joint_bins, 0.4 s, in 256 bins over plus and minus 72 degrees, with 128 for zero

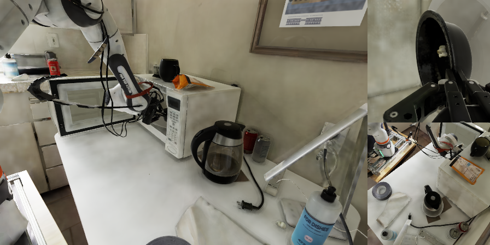R joints 27 44 -4 -100 -133 144 64, 737 249 113, 91 -8 -41, -41 4 -91, 9. Camera 69 -478 483, 70 60 -39, 67 -74 7

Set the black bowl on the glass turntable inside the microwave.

128 128 128 128 128 128 128 0
